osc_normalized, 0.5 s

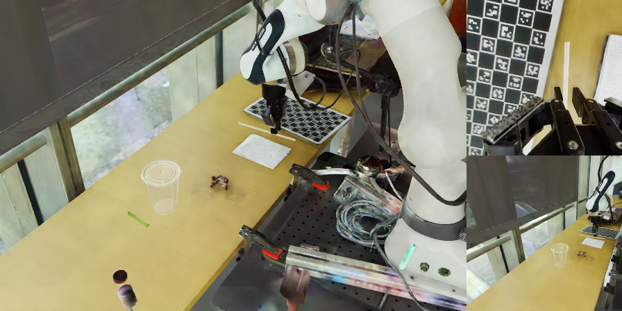R 535 -326 25, -11 -1 -99, -10 99 0, 21. Camera -76 817 936, 44 -65 -62, -83 -56 0

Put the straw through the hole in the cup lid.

[0.004, 0.010, -0.061, 0.000, 0.000, 0.000, 0.52]
